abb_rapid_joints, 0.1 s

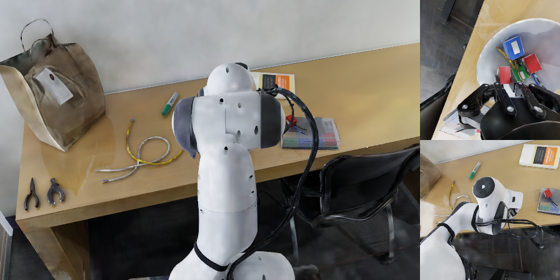R joints 1 27 -12 -114 -3 147 45, 628 -139 56, 9 -14 -99, 81 59 -1, 28. Camera -342 69 1101, 68 -6 -73, -10 -100 -1
MoveAbsJ [0.9,26.8,-12.2,-114.0,-3.0,147.4,44.9], vmax, fine, tool0;
g_MoveTo 28.4;

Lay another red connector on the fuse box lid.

MoveAbsJ [0.9,20.9,-12.6,-113.2,-4.0,141.0,44.5], vmax, fine, tool0;
g_MoveTo 0.2;
